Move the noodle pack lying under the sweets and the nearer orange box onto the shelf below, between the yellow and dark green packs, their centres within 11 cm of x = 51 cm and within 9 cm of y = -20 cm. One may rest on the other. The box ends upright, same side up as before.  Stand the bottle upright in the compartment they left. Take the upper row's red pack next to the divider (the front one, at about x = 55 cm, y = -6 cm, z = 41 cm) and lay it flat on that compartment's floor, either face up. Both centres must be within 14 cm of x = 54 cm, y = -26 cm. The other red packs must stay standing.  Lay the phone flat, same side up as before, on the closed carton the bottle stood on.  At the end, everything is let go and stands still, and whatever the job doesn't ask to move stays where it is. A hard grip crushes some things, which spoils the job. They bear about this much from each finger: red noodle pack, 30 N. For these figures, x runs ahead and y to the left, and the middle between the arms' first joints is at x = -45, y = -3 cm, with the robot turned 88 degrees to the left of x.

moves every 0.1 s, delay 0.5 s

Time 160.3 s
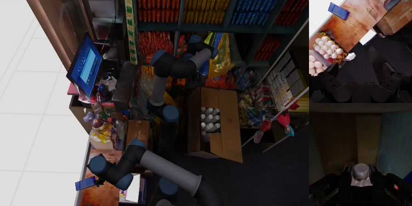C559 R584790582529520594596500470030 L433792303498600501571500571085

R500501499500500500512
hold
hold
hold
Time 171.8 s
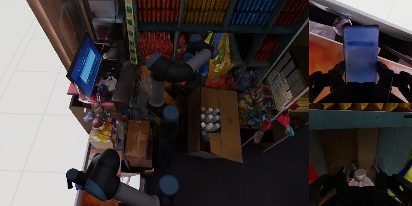C559 R581781574529521593596500470044 L365906315500600500469500595062

hold
hold
hold
hold
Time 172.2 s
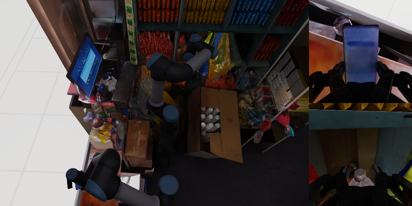C559 R581781574529521593596500470044 L365905315500600500469500595062

hold
L502501503
L509502514500499499490
L521504530500497499490
L536506549500495499490
L552508566500493499490
L569509579500491500490
L585509586500489500490
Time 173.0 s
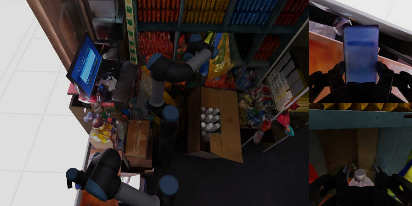C559 R581781574529521593596500470044 L365904316500600500469500595062

L599508588499488500490
L580505567500490500490
L587504562499490499490
L595502556499489499490
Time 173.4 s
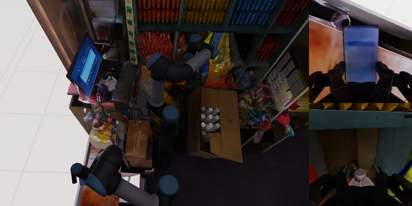C559 R581781574529521593596500470044 L373906326501600500466501594062

L606501554499488499490
L614499548499487500490
L615497539499487500490
L609495528499487500490
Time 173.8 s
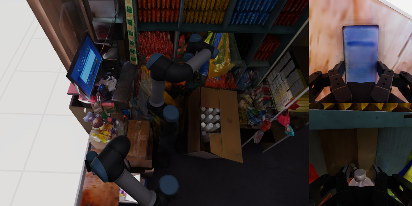C559 R581781574529521593596500470044 L394908346501600499458501591062

L599494518499488500490
L585494510499490500490
L568494504499492500490
L549495501500494500490
